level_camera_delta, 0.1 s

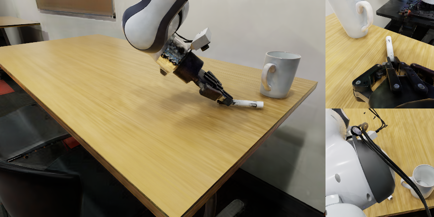R 177 256 532, 79 59 -19, -24 0 -97, 16. Camera 276, 0 47 88, 100 1 0

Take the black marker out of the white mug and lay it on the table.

R500499499500500500539
